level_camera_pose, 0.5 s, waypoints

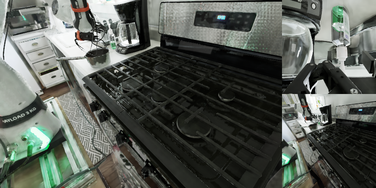R -295 227 1050, 36 55 75, -90 -1 44, 56. Camera 377, -8 60 79, 99 13 0
R426557512536555575410499544056

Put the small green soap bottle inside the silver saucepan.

R435563532537555575410500544056
